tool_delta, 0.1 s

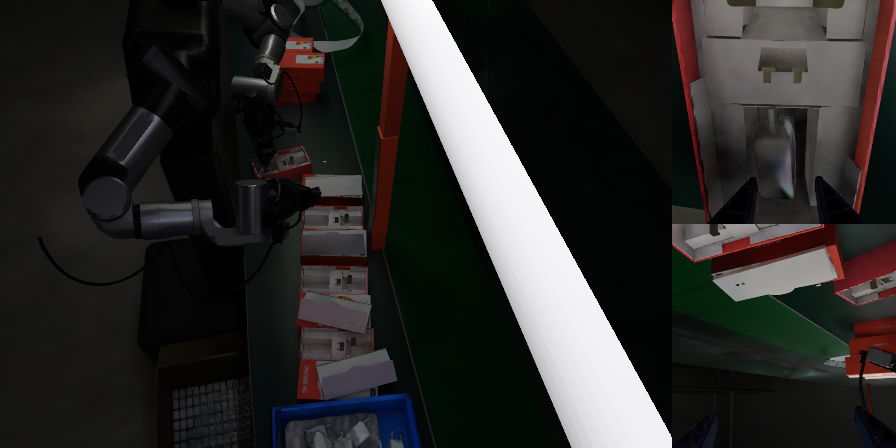R -85 930 856, 28 62 74, -93 1 36, 79. L -224 1123 1119, 1 100 0, 38 0 -92, 35. Camera 1177, 0 78 62, 100 0 0

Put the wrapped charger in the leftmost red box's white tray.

R500500500500500500501 L502501500500500500501
